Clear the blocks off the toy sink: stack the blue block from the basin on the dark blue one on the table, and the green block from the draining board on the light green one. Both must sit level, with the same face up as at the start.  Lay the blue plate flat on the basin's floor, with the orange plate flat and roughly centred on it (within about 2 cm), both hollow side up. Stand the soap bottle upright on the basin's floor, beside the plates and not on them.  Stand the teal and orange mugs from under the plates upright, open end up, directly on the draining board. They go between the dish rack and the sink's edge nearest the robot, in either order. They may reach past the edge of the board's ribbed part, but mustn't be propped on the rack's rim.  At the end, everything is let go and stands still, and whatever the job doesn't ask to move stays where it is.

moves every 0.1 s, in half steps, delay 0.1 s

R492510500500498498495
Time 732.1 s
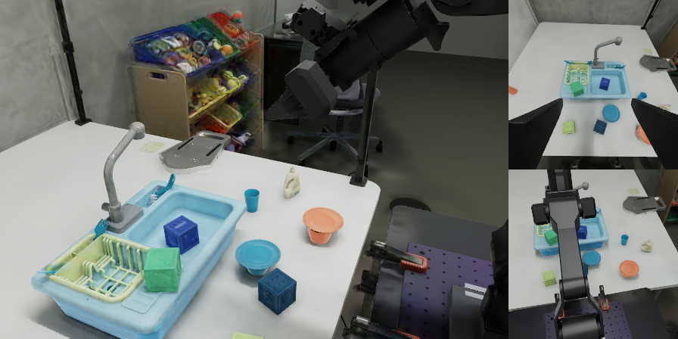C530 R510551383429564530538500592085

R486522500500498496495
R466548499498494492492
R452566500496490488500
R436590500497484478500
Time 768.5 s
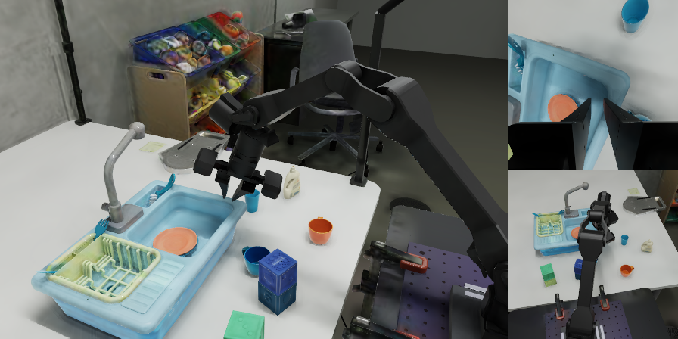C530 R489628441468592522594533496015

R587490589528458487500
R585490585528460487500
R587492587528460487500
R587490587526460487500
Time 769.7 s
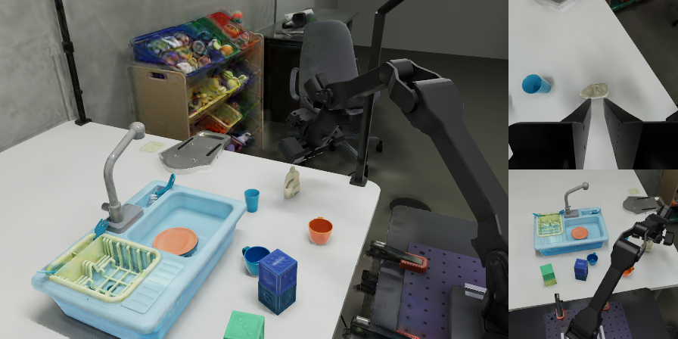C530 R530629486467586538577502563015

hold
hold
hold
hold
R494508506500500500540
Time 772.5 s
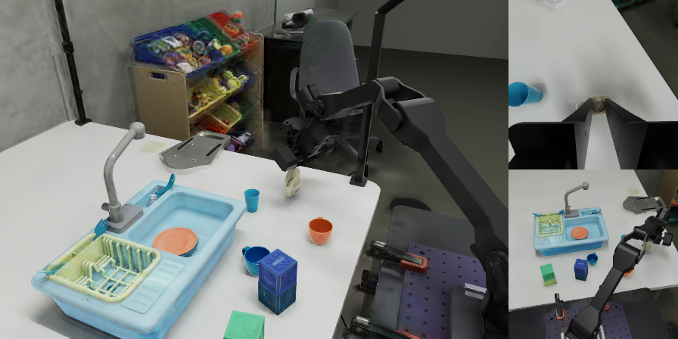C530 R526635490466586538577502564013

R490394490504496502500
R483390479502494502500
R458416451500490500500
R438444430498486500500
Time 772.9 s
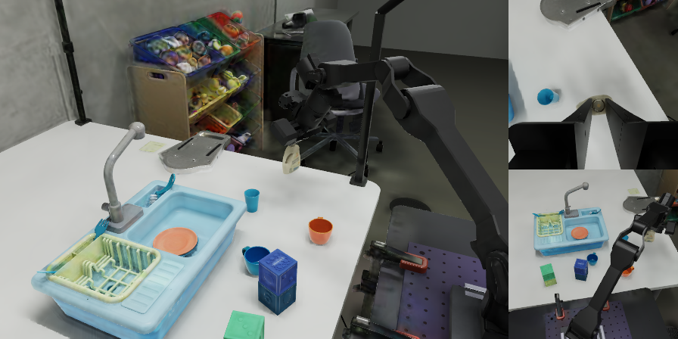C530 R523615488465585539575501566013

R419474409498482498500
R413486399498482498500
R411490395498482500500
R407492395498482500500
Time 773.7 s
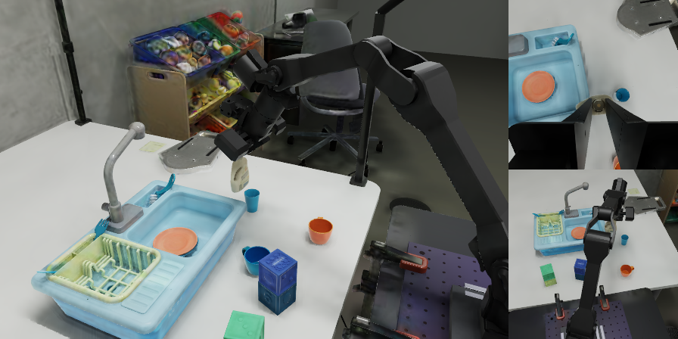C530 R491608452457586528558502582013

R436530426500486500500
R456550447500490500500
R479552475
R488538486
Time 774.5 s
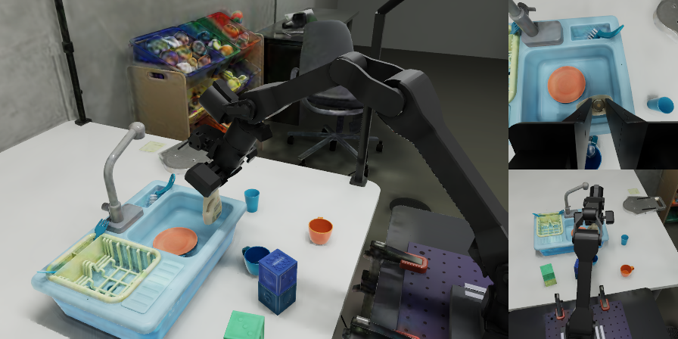C530 R476618435455586523549502587013

hold
R500510500
R500518500
R500530500
R500538500
R500536500
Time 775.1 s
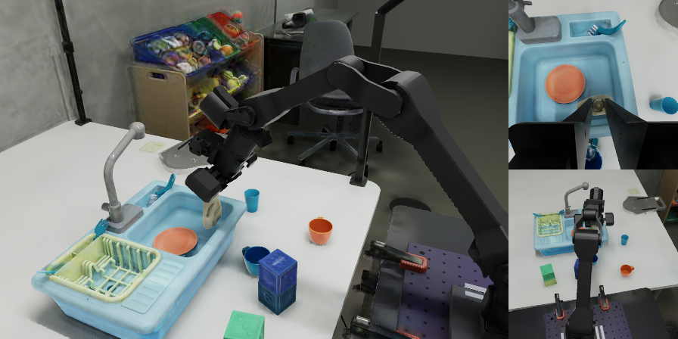C530 R476622435455586524549502587013

R502532500
R500522500
R500518500
R500514498
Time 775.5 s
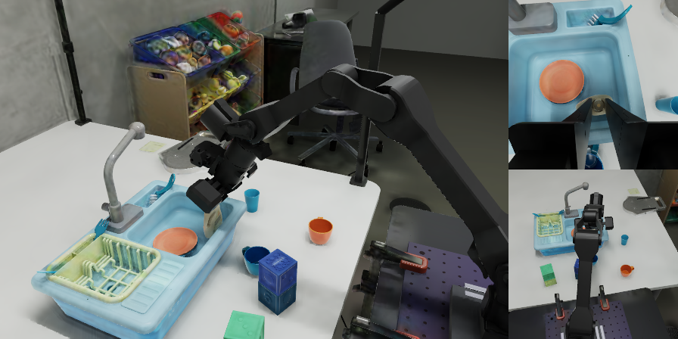C530 R476627435455586524549502587013

R500510500
R500506500
hold
hold
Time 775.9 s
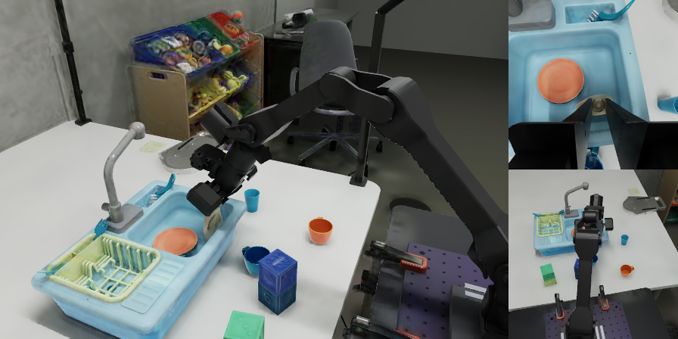C530 R476629435455586523549502587013

hold
R500500500500500500522
R502500500500500500522
R500498500500500500514
hold
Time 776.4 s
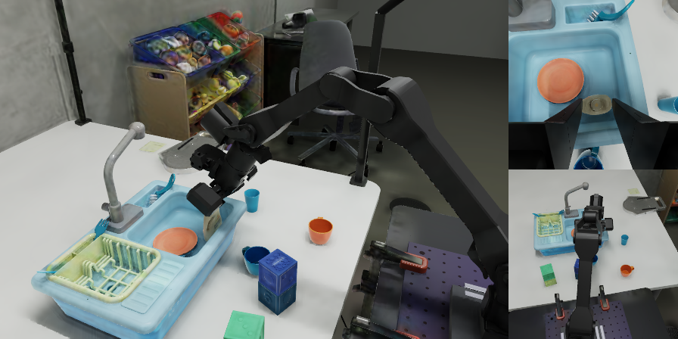C530 R476629435455586523549502587036

hold
hold
hold
R504490500500500500540
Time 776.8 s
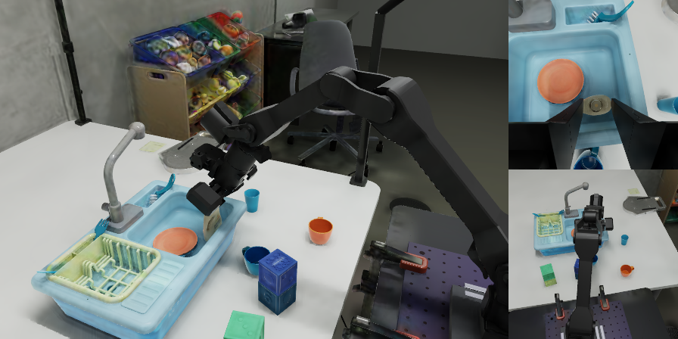C530 R476629435455586524549502587034

R510478500500500500540
R528464503498506498529
R544458505496510496508
R574484508494518494500
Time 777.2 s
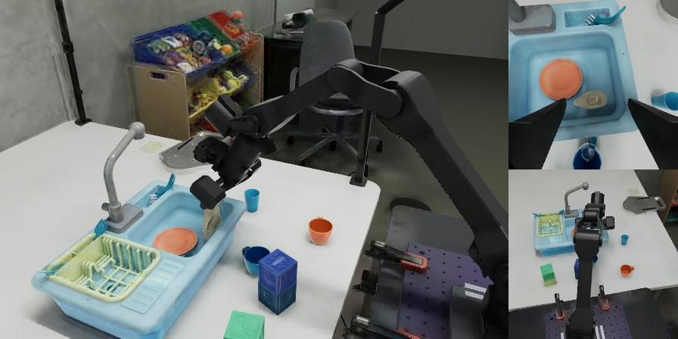C530 R478625435455586524549502587077

R598512513492526494500
R614536512490532492500
R620544512488532490500
R622544514488534490500
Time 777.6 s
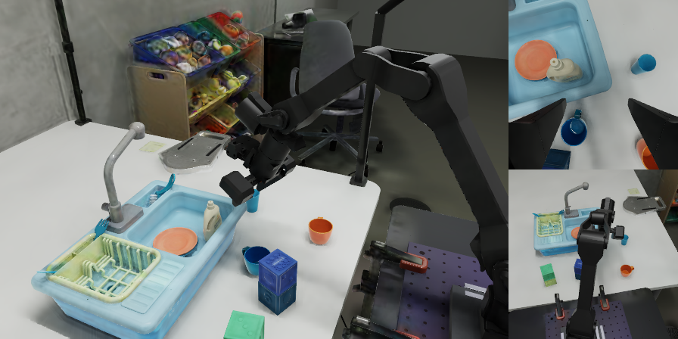C530 R499626437465590526566503575077

R622546512488534490500
R622546512490532490500
R620548512490530490500
R604546511492524494500
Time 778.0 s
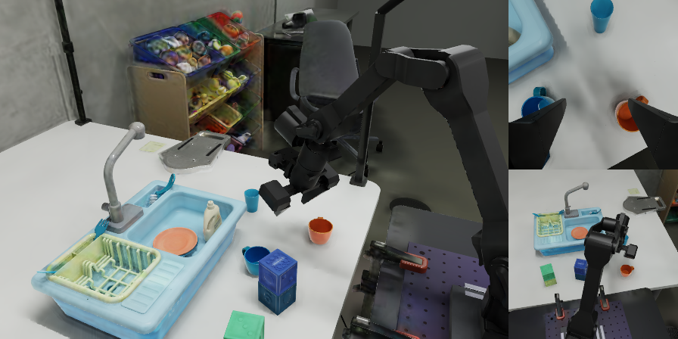C530 R521634439477594526580503560077

R586542513494520496500
R556530508496512498500
R534520503498506498500
R512508500
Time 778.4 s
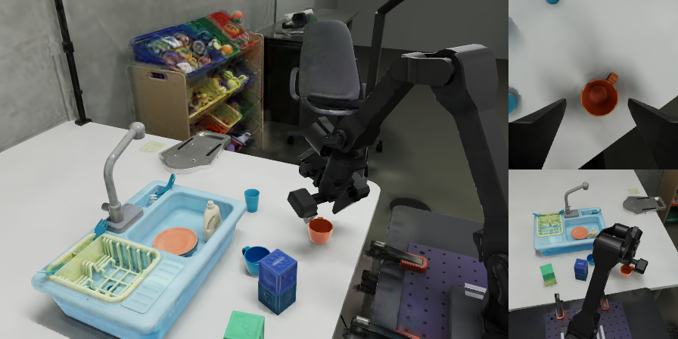C530 R539643441484596525588502547077

R504504500
hold
hold
R498510502
R496522502
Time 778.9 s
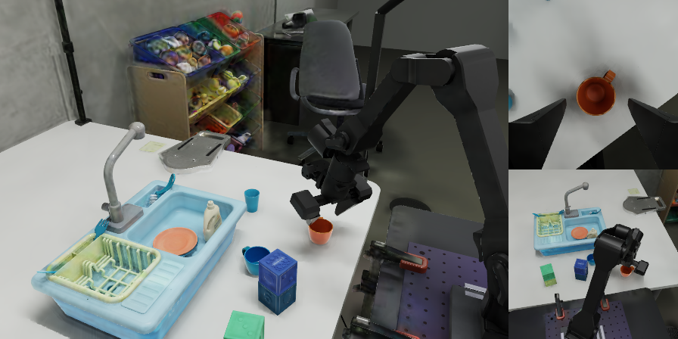C530 R540644441485596525588502547077

R494534502
R496540504
R498534506
R498528504
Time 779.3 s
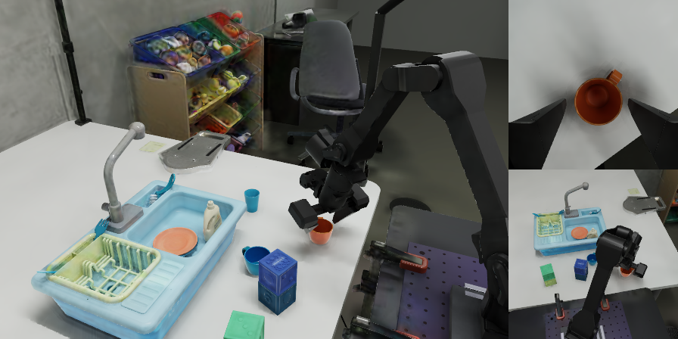C530 R540650442485596525588502547077

R498518502
R498510502
R500504502
hold
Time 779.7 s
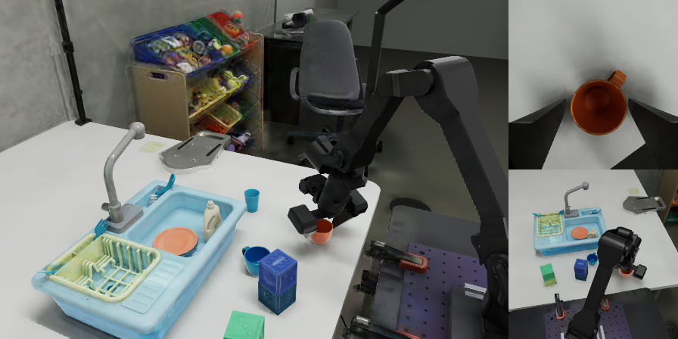C530 R540654442485596525588502547077

hold
hold
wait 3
R498498500500500500467
R498498500500500498467
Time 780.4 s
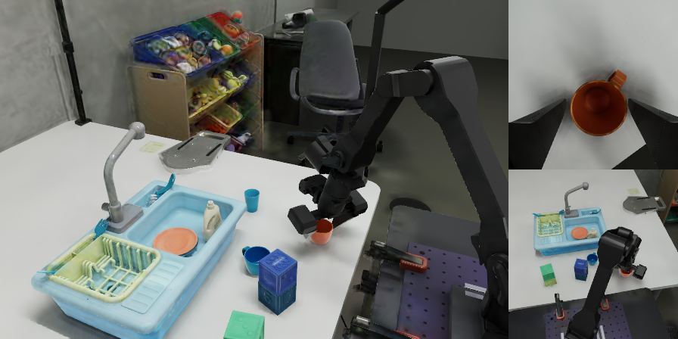C530 R540654442485596525588502547077

R500500502500500500481
R500500502502500500493
R502502500500500500493
R500500498500500500493
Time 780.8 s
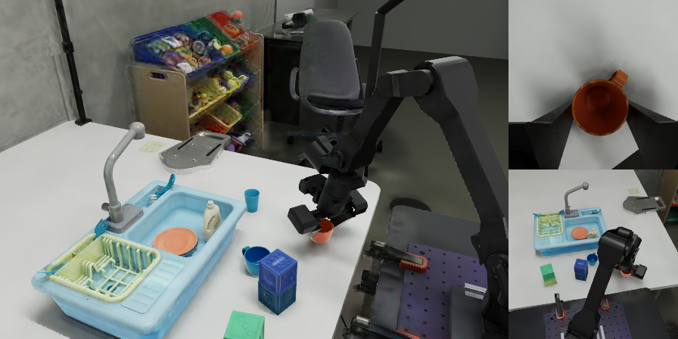C530 R540654442485596525588502547052

hold
hold
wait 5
R498488500500500500505
R494476496
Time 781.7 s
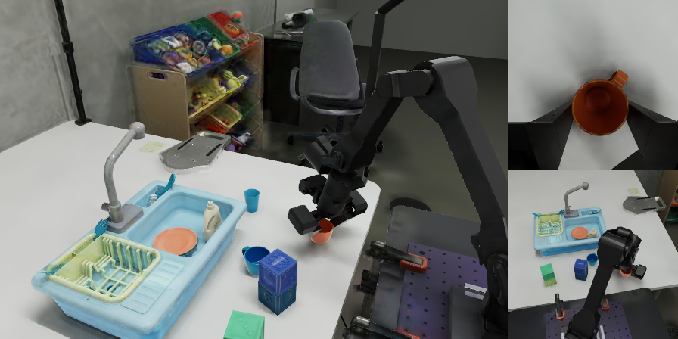C530 R540654442485596525588502547052

R478450487
R467432479500498500500
R437432458500494500500
R414440441500492500500
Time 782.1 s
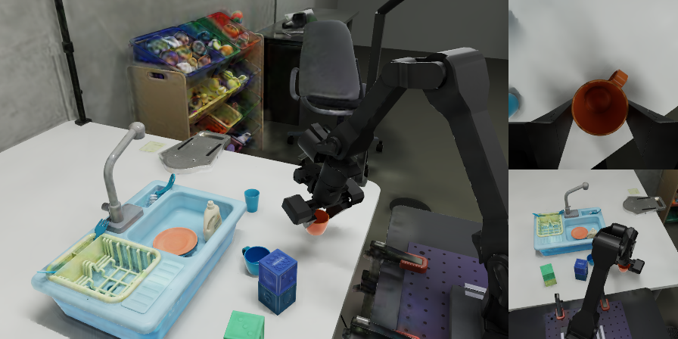C530 R534643439485596525587502549053

R398452429500492500500
R394458429500492502500
R392462428500490502500
R392462426500490500500
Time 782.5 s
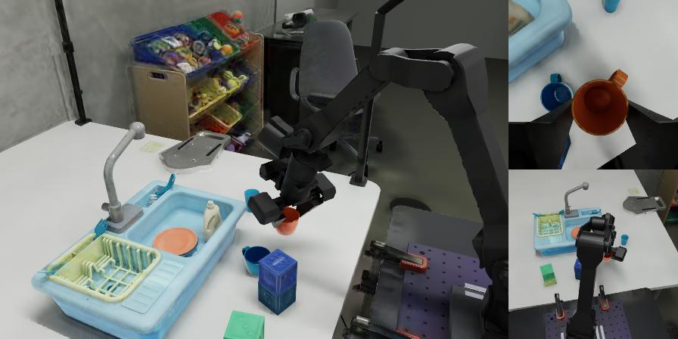C530 R514634425483596524584502554053

R392462426500490500500
R394462427500490500500
R392462426500490500500
R394462427500490500500
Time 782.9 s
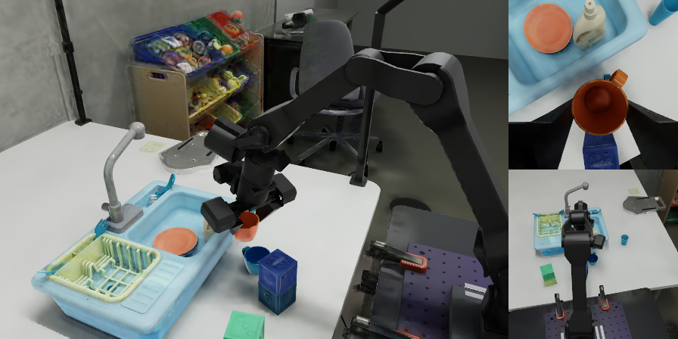C530 R493627411481596523580501560053

R394466427500492500500
R394468427500492502500
R408486437500494500500
R422500445500494500500
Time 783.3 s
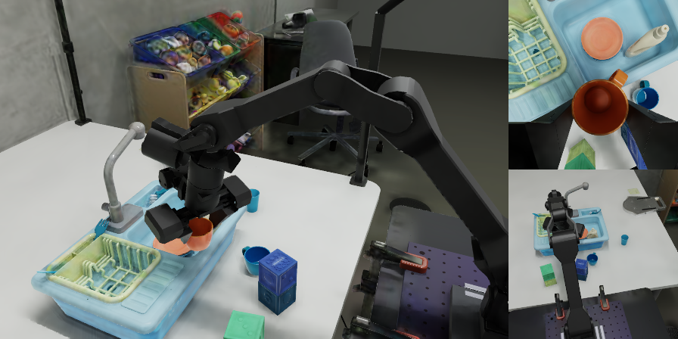C530 R471620396479595521576502565053

R449512466
R469514479
R488510494
R496502498
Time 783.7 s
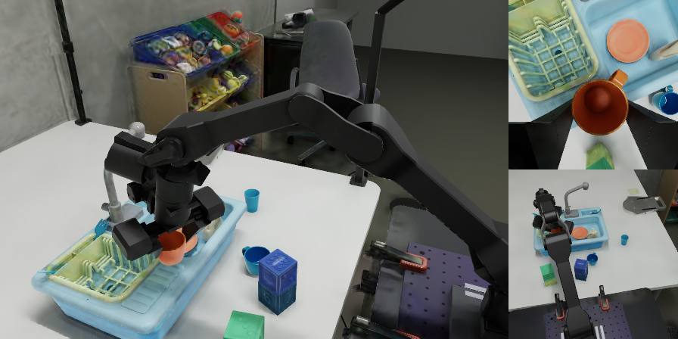C530 R462623390479596521575501566053

hold
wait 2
R498510500
R500522500
R500526500
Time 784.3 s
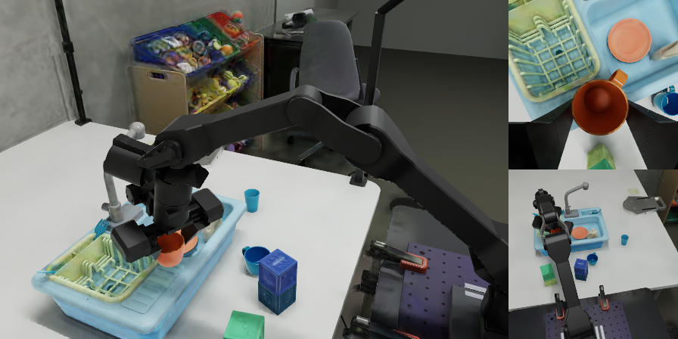C530 R462623390479595521575502566053

R500526500
R500518500
R502512500
R502506500
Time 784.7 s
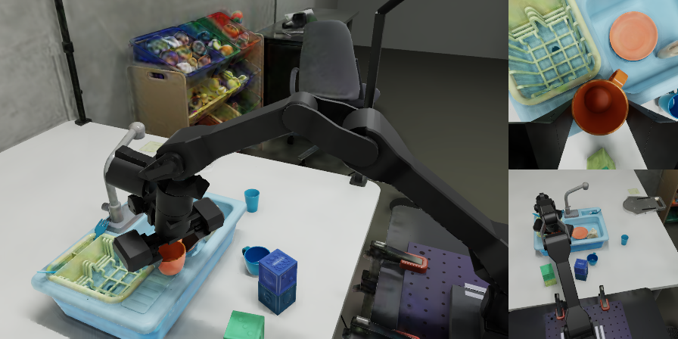C530 R462628390479596521575501566053

hold
hold
hold
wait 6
R498500498498498500516
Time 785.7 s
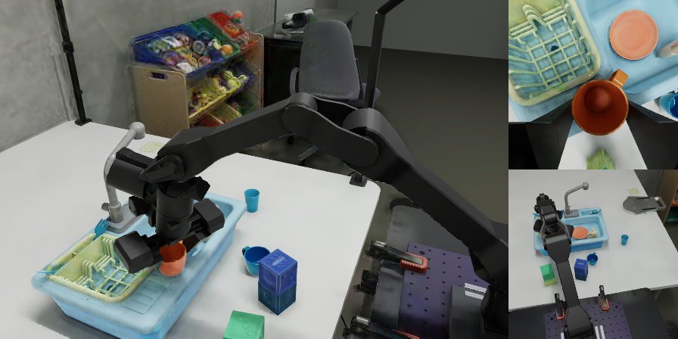C530 R462629390479596521575501566053

R500498500498500500516
R498496500500500500510
hold
hold
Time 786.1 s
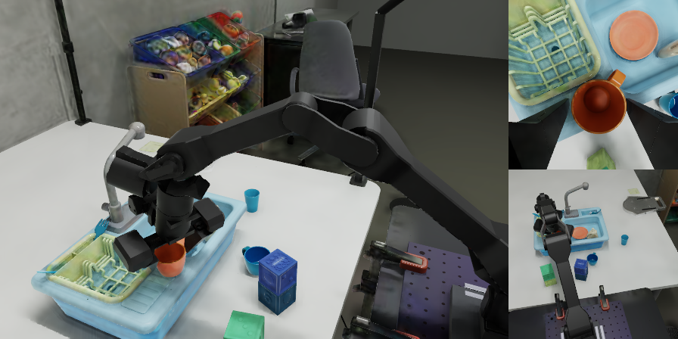C530 R462628390479596521575502566069

hold
hold
R502488500500500500509
R502476502500500500509
R510450506500500500505
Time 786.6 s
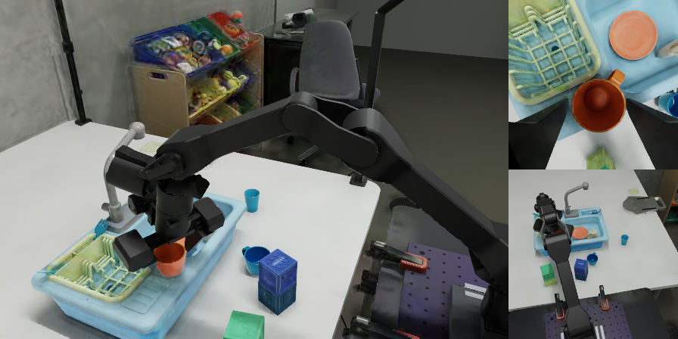C530 R462628390480596521575501566071

R518432511
R543448525
R563472536500498500500
R590512549
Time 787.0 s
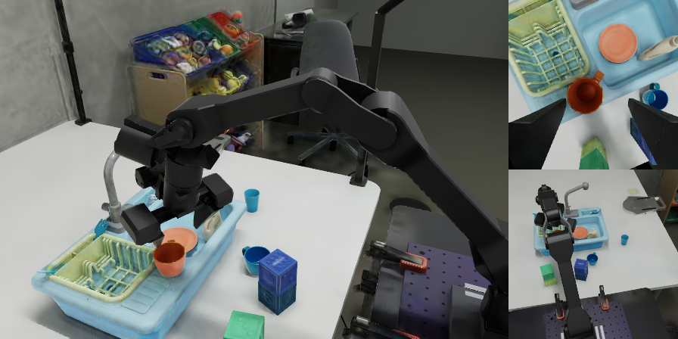C530 R468617393479596521575502566077

R604528559500496500500
R612540564
R610542564500496500500
R596556557
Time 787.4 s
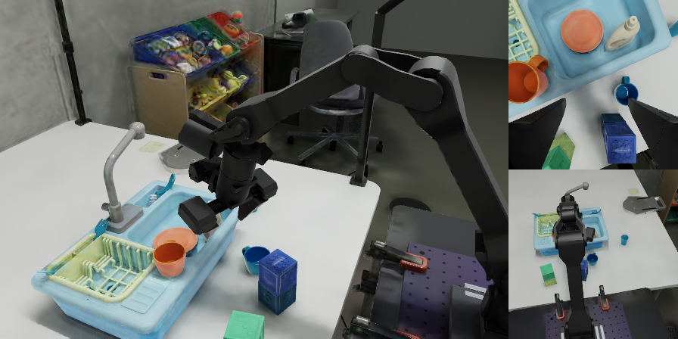C530 R489622405479596520574502568077

R582570553500496500500
R551582536
R523586525
R504564510
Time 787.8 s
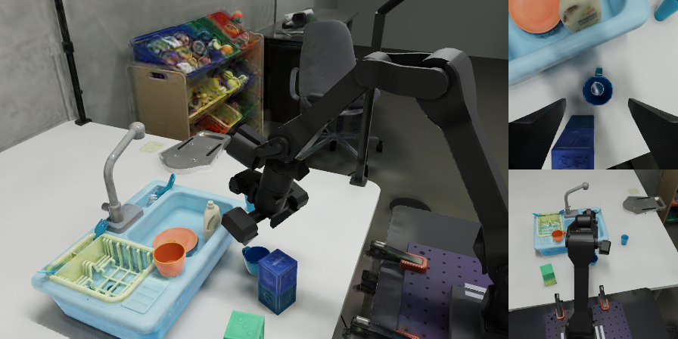C530 R503636414479596520572502569077

R502542506
R500518502
R500506500
hold
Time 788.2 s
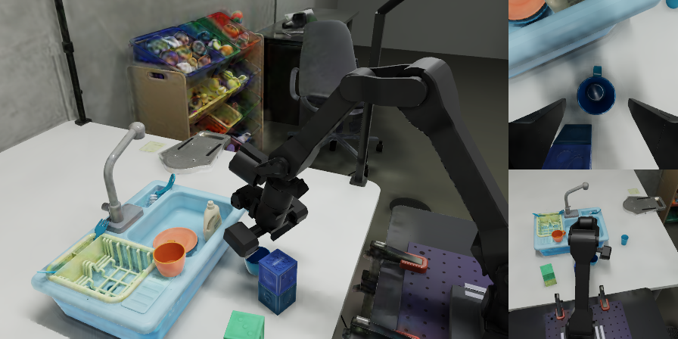C530 R503643416479596520572502569077

hold
R498512500
R498524504502498498500
R494534504
R494538504
